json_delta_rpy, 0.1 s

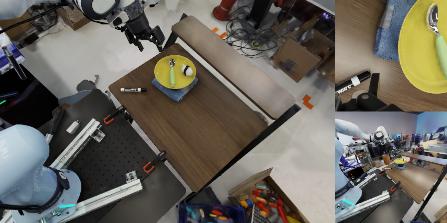R 565 212 171, 17 -30 -94, 47 -82 34, 86. Camera 245 -275 821, 27 33 -91, 77 -64 0

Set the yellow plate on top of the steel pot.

{"done": true}
